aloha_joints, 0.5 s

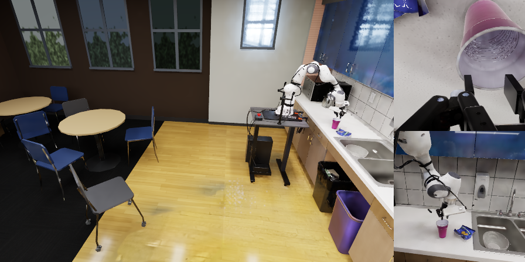R joints -47 20 21 -131 33 156 -94, 523 -217 156, 30 22 -93, -56 83 2, 36. Camera -818 -2785 1165, -12 88 -45, 99 13 0
[-0.823, 0.356, 0.365, -2.286, 0.584, 2.723, -1.640, 0.41]

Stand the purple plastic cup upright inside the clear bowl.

[-0.832, 0.342, 0.398, -2.354, 0.652, 2.802, -1.685, 0.41]
